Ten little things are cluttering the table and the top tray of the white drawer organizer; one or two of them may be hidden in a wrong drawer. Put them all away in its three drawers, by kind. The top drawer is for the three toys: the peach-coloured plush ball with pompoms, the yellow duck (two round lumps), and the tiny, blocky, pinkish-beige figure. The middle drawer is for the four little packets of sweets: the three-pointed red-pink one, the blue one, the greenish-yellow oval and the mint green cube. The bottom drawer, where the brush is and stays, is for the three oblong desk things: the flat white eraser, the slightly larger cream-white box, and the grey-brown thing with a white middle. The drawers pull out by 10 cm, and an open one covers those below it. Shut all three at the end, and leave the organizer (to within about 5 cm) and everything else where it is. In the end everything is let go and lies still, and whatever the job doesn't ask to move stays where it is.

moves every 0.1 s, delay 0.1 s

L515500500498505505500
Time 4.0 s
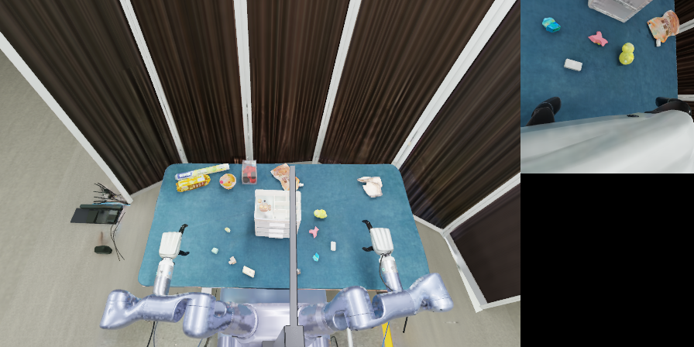C556 R612794371458577548500448585105e632727297 L418795365540579548494451587103e394725291

L530500501496509509500
L528499501497508507500
L527500501497509508500
L532501502497511511500
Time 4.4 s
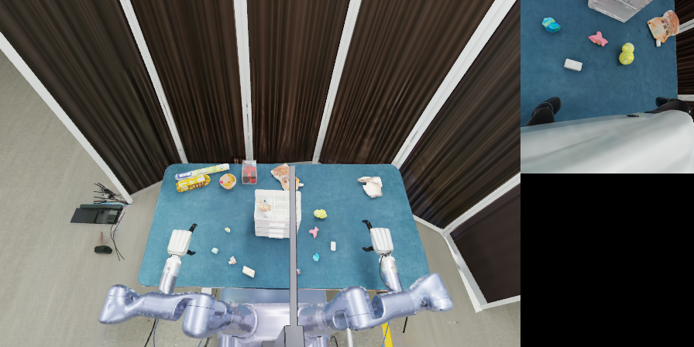C556 R612794371458577548500448585105e632727297 L428795366535585540508454589103e394723294

L526500502498508508500
L526501501498508508500
L531501502498511511500
L525500502499509507500
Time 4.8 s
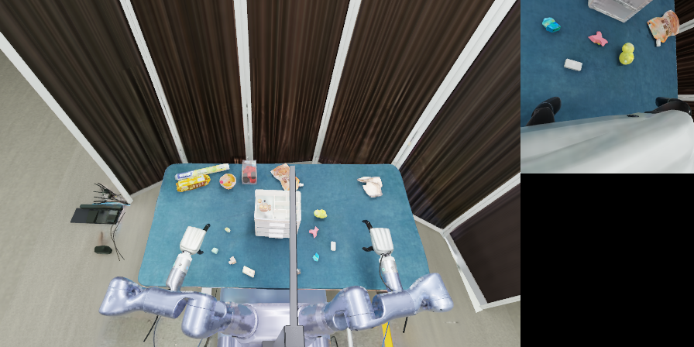C556 R612794371458577548500448585105e632727297 L440795366527590534527460587103e395720299

L524501502500508508500
L531502502500511511500
L526500501499508506500
L524500502500508507495
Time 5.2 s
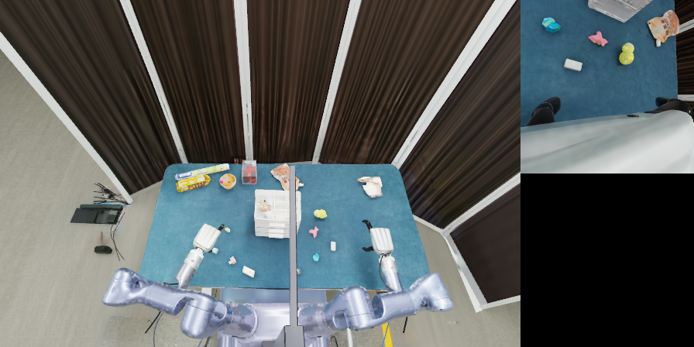C556 R612794371458577548500448585105e632727297 L452795367519594530545465582103e397720305

L531502503502511511495
L526501502501509507500
L525501502501508506500
L530501504503511511500
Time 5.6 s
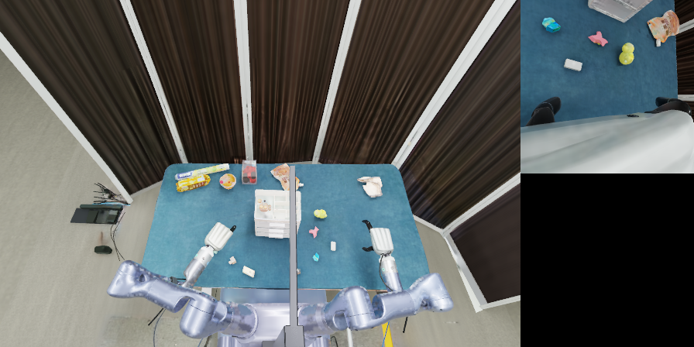C556 R612794371458577548500448585105e632727297 L461796369508595531560470574100e400720311

L525500502502509506500
L523501502502509506500
L530503504504512511500
L524501501503508506500
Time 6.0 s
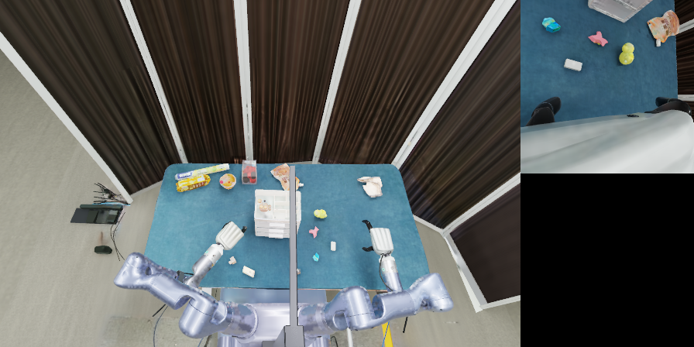C556 R612794371458577548500448585105e632727297 L471796370502594534573476564100e403721317

L523501501503508505500
L529502504505512509500
L537502504507515510500
L535503505508515510500
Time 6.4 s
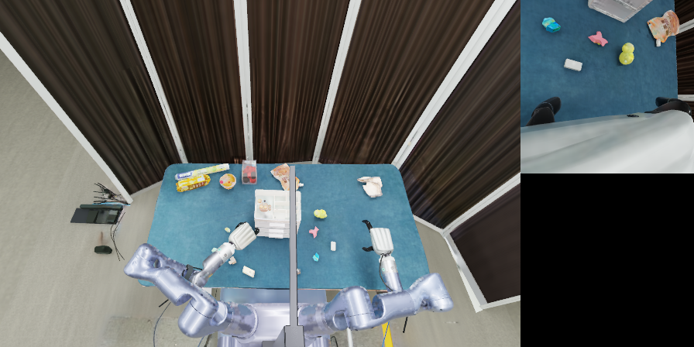C556 R612794371458577548500448585105e632727297 L483797371496591541585481550100e408723325

L535503504507514509500
L535502505508514509500
L535503505509515508495
L534503505509515507495
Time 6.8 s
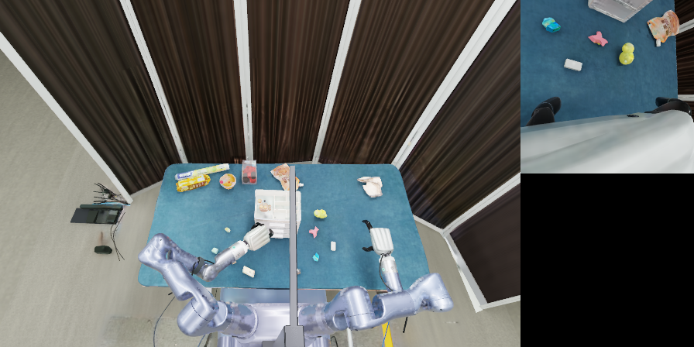C556 R612794371458577548500448585105e632727297 L497798374494584553595489529099e417724334

L520501502505509504500
L517501502505508504500
L519502504507510505500
L521502502506510504500
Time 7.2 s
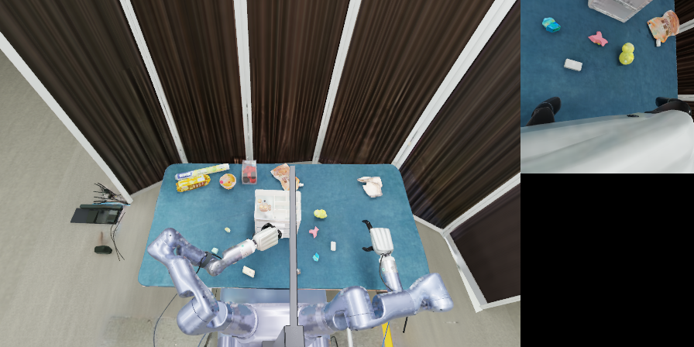C556 R612794371458577548500448585105e632727297 L506799376496578562599494513095e423724338

L512502501503505502500
L510502501503504501500
L510501502503505502500
L510501501503505502500
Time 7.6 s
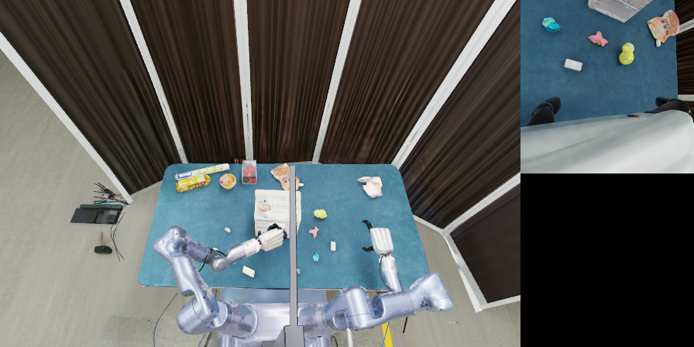C556 R612794371458577548500448585105e632727297 L511799377499574567600497504095e427725341

L508501501503503501500
L508502501502503501500
L508501501502503501500
L507501501502503501500
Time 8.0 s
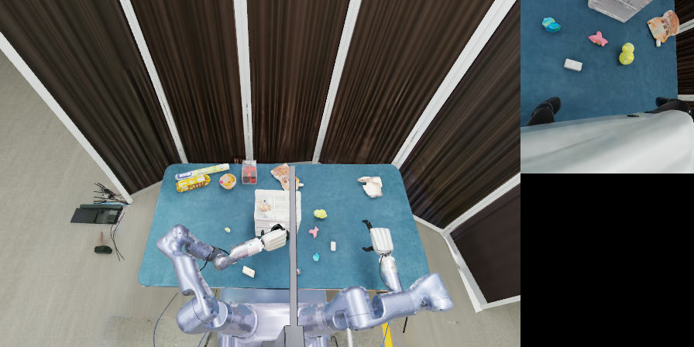C556 R612794371458577548500448585105e632727297 L515800377501572569600499500095e430725342

L507501500502503501500
L504500500
hold
hold
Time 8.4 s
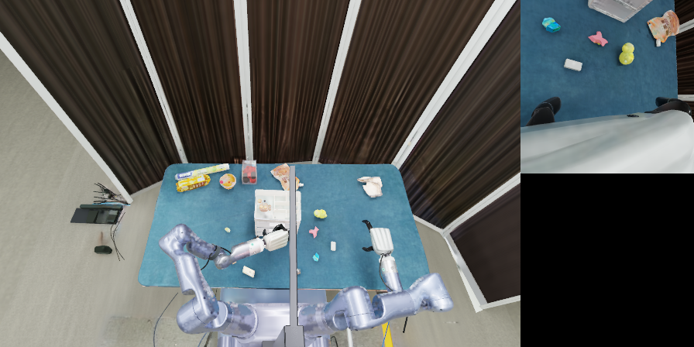C556 R612794371458577548500448585105e632727297 L516800378502571571600500497095e431725343

hold
L501501508
L501501517
L501500516
L501500511
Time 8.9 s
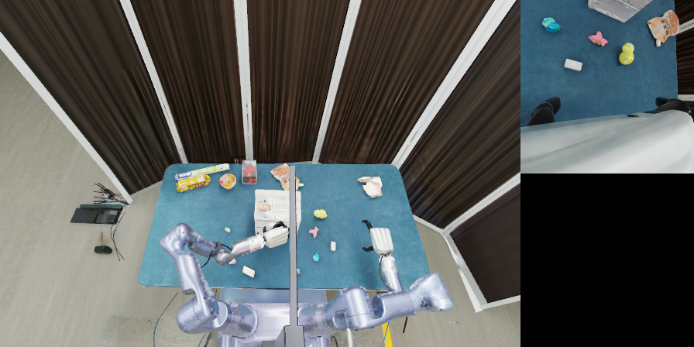C556 R612794371458577548500448585105e632727297 L517800382503571571600500497095e432725343

L500500506500501500460
L500500502500501500460
L500500500500501500487
L500500500500500500488
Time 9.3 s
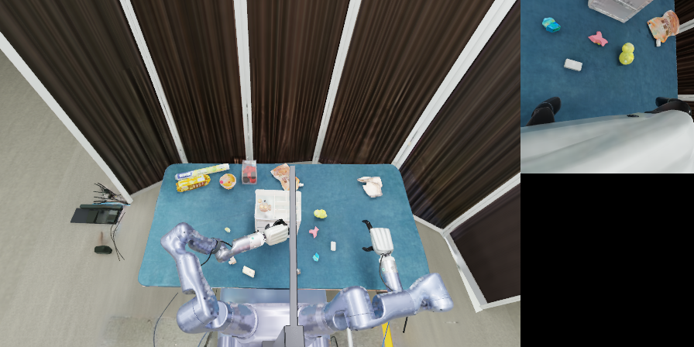C556 R612794371458577548500448585105e632727297 L517800384503571571600500496068e433724343

L500500500500500500488
L500500500500500500488
L499500487495500501490
L499499475490500501490
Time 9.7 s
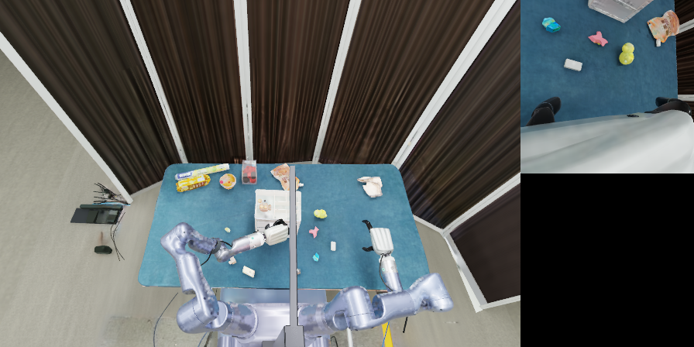C556 R612794371458577548500448585105e632727297 L517800382503573569600500496069e432723343

L498500470488500500490
L499500470489500500490
L499500472489500501490
L499499477491500501490
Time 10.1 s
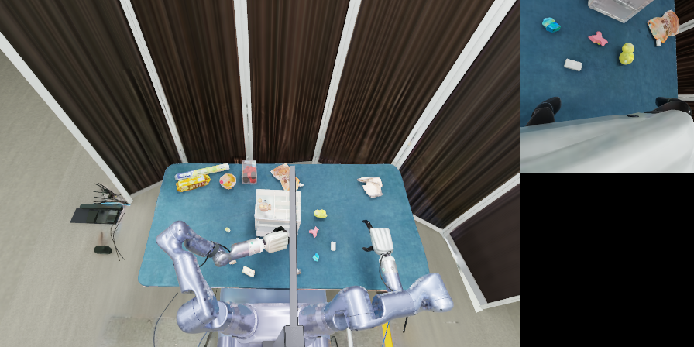C556 R612794371458577548500448585105e632727297 L516800371503582557600500496069e431719343

L499499482493500500490
L500500489496500500490
L500500491496500500490
L500500490496500500490
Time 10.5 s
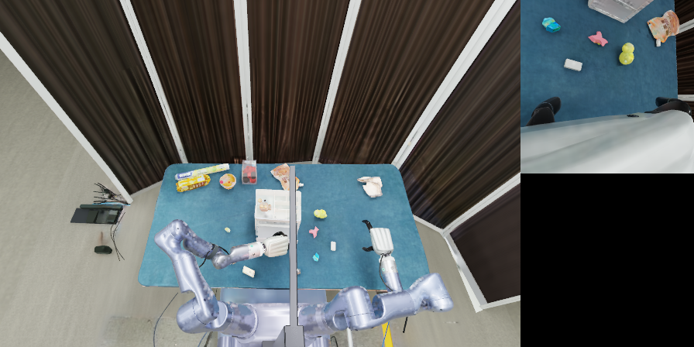C556 R612794371458577548500448585105e632727297 L516800364502587549600500496069e430716343

L500499490497500500490
L500499492497500500490
L500499493497500500490
L500499493497500500490
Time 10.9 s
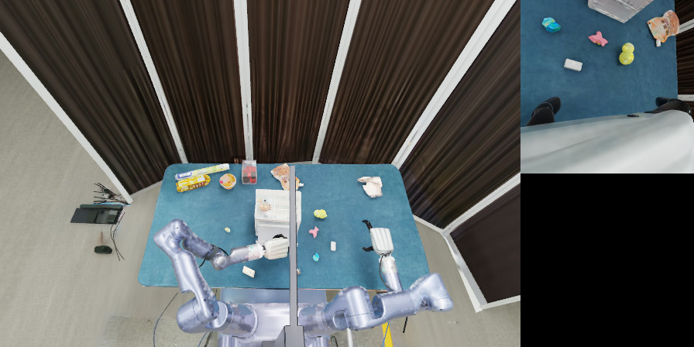C556 R612794371458577548500448585105e632727297 L516800361502589545600500496069e430715343

L500499492497500500490
L501500494
L501500496499500499524
L501500498499500499524
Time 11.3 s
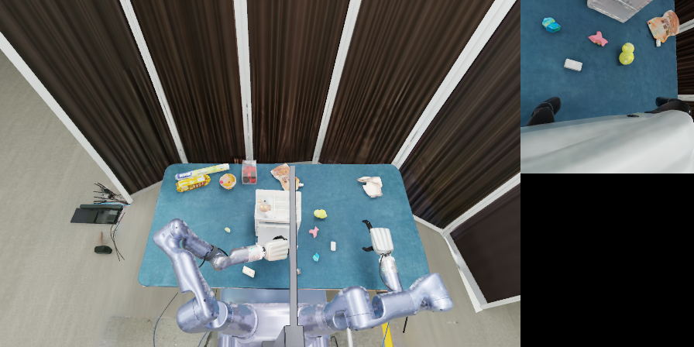C556 R612794371458577548500448585105e632727297 L516800359501590543600500496070e430714343

L501500499499500500513
L500500500
hold
hold
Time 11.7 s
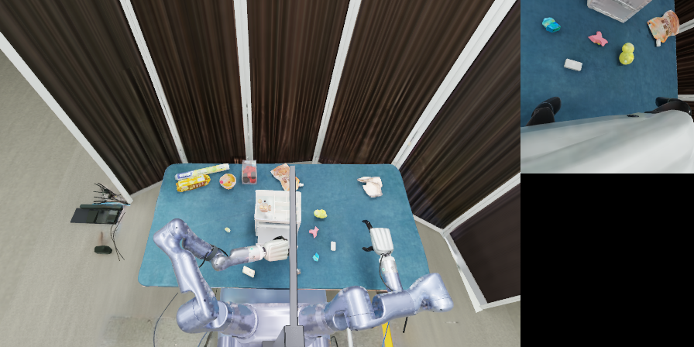C556 R612794371458577548500448585105e632727297 L516800358502591542600500496082e430714343

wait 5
L499492491494498499500
L497484482489495499500
L491487481487492499500
L486493481485491499500
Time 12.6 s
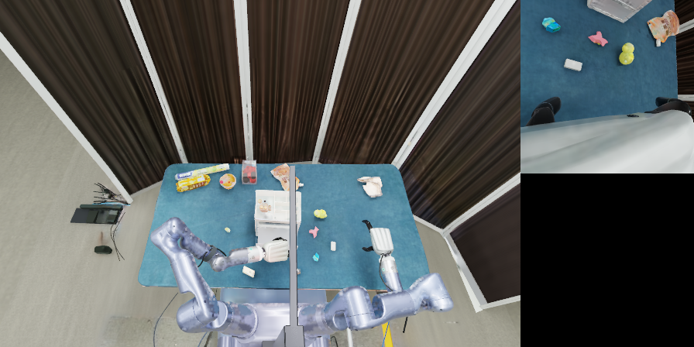C556 R612794371458577548500448585105e632727297 L515796353501595532600499501082e429709341

L479500484485489499496
L474505487486488498500
L471510490486486498500
L470512493488485498500
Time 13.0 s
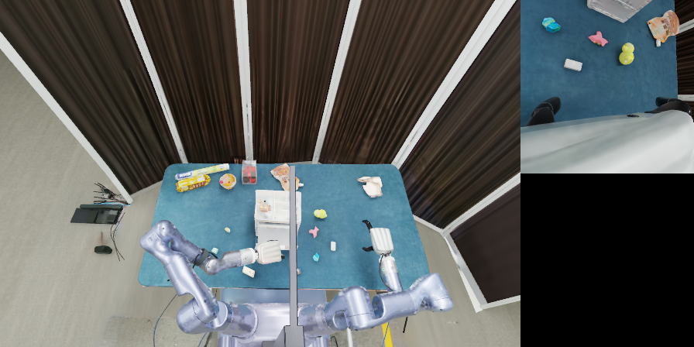C556 R612794371458577548500448585105e632727297 L505797346500600508598498521082e421707336

L471513495489484498495
L471514497490484498495
L472514499491483497495
L473515501493482498500
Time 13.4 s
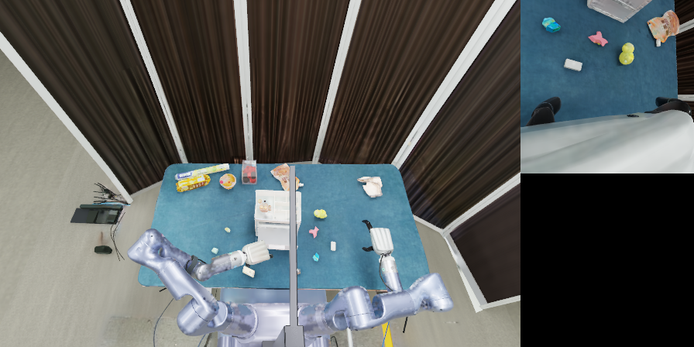C556 R612794371458577548500448585105e632727297 L493802345504600494590499543077e413711330

L474515502494481498500
L476515501494481498500
L477515502495481499495
L477515503496481499495
